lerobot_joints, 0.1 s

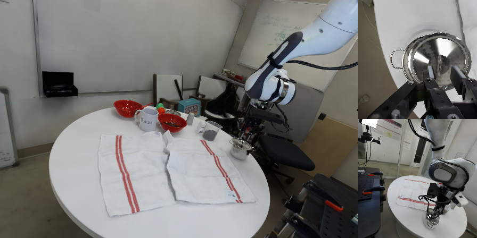R joints -21 43 -12 -113 20 155 3, 495 -331 108, 0 1 -100, 77 64 1, 25. Camera 256 511 473, 56 -72 -41, -69 -68 25
{"j1.pos": -20.9, "j2.pos": 43.3, "j3.pos": -11.9, "j4.pos": -112.9, "j5.pos": 19.9, "j6.pos": 155.3, "j7.pos": 2.6, "grip.pos": 30}

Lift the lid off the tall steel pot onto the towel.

{"j1.pos": -20.1, "j2.pos": 44.7, "j3.pos": -12.4, "j4.pos": -112.1, "j5.pos": 20.0, "j6.pos": 155.3, "j7.pos": 4.6, "grip.pos": 30}
